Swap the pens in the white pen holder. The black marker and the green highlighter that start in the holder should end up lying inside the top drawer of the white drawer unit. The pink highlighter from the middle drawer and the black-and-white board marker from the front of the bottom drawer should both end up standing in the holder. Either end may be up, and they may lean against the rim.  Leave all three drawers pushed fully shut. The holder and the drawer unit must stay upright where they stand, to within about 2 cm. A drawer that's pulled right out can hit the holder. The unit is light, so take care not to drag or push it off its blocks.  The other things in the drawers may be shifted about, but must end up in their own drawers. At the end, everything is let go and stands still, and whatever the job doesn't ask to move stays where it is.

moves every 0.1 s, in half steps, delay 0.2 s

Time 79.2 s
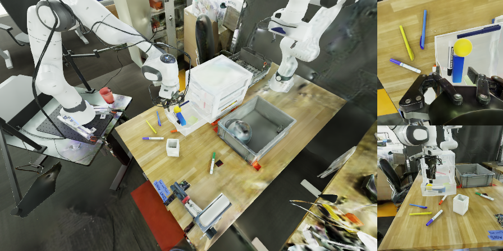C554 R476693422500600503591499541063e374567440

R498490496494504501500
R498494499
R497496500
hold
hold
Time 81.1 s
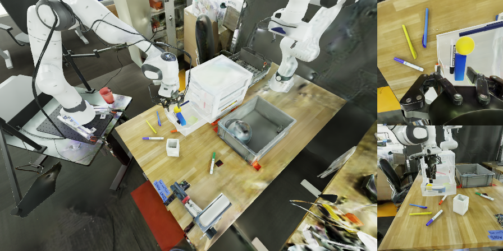C554 R474693421497600499592503540054e374567441

R481534546478496531491
R496560533477496525500
R510582513483498515500
R519592502488500508500
R531576499492500504500
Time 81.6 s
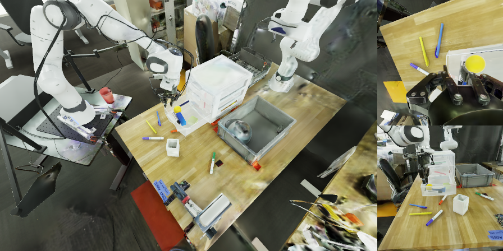C554 R465695430479597489588524542032e375570446

R545556505
R554542513
R559534516
R555534518
R551530520
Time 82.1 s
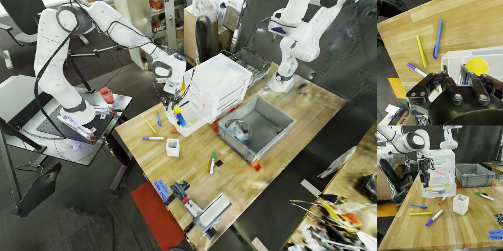C554 R467703430476596484586528542032e380576450

R542528518
R533526516
R517528511
R503528505
R501536506
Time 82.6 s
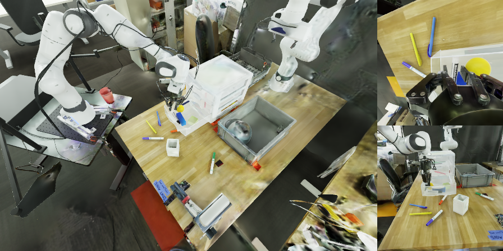C554 R472705431477596483586528542032e383580451

R502540507
R504544508
R508540509504504498500
R511540512505504497500
R514540511505504497500
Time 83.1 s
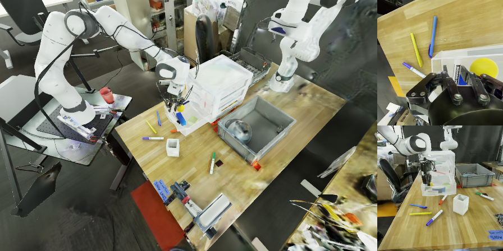C554 R471707431475595482586530541032e384581451

R516542513505504497500
R518544512507502495500
R521538512505502494500
R521536512505502494500
R518536512505502494500
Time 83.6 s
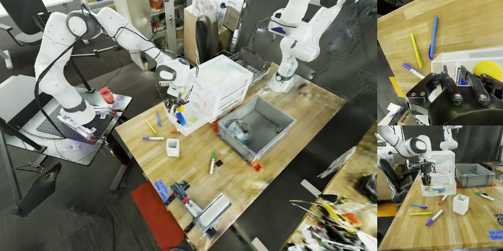C554 R470710430474595482586531541032e385582451

R518536512507502495500
R518536512505502497500
R514534508
R513532506
R513532506
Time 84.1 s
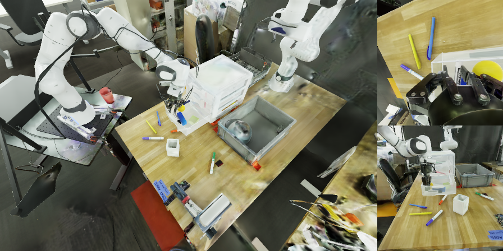C554 R471710431475595483586529541032e385582451

R513532506
R514514508
R517498511
R522488515503498497500
R525478520504498495500
R534484528508498486500
R538490533511498480500
R530496529512500482500
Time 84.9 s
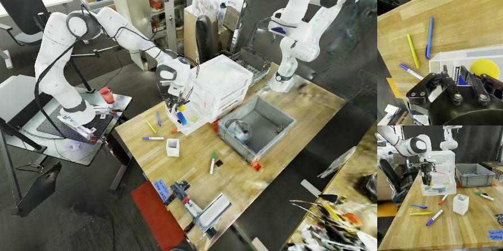C554 R473709432477596484587528541032e385582451

R523502529512500482500
R518504525514500483500
R517504524514500483500
R512502523513498484500
R512502520513498484500
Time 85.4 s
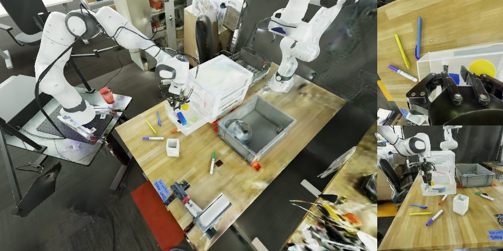C554 R478708436487598487589517542032e384581451

R512500520513496484500
R512500520513496484500
R507500516512496489500
R503498513509498492500
R501498508509498495500
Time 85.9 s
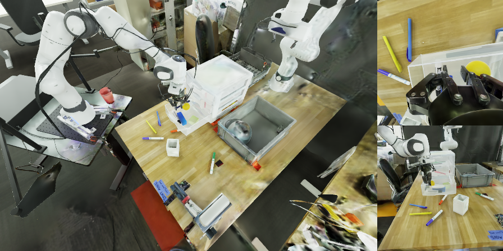C554 R482709439496600491590507542032e383580450

R499496507508496496500
R499496507507496498500
R499496507507496498500
R501496506505498497500
R499498504
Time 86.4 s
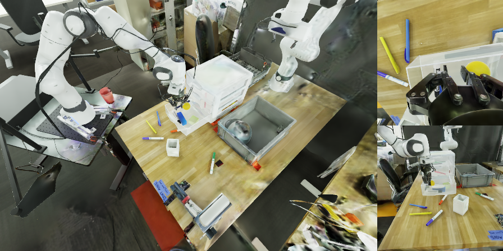C554 R482709439497600493590506543032e383579450

hold
hold
hold
hold
hold
